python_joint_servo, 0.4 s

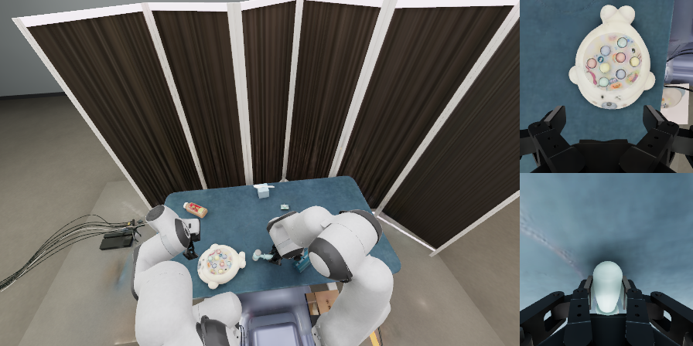R joints 29 11 6 -152 98 157 -11, 327 3 27, 4 51 -86, -100 8 1, 28. L joints 22 -39 4 -162 -10 122 66, 301 357 240, 8 -17 -98, -98 -18 -5, 85. Camera -122 47 1149, 70 0 -72, -2 -100 -2
right.servo_j([0.504, 0.199, 0.099, -2.653, 1.715, 2.742, -0.192])
right.gripper.move(0.028)
left.servo_j([0.386, -0.689, 0.077, -2.829, -0.169, 2.132, 1.147])
left.gripper.move(0.085)

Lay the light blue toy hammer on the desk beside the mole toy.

right.servo_j([0.503, 0.194, 0.098, -2.654, 1.700, 2.741, -0.179])
right.gripper.move(0.062)
